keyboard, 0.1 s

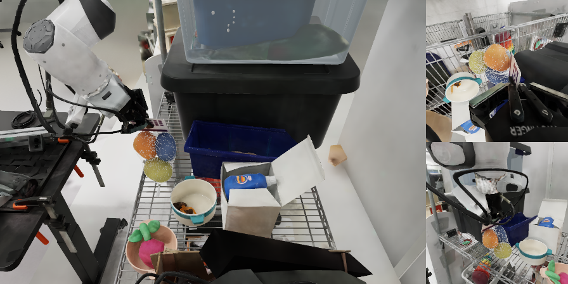R -173 492 645, 37 85 37, 10 -44 89, 3. Camera 693, 0 65 76, 100 0 0

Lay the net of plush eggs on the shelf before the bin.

> d1 f11 w7 k2 x3
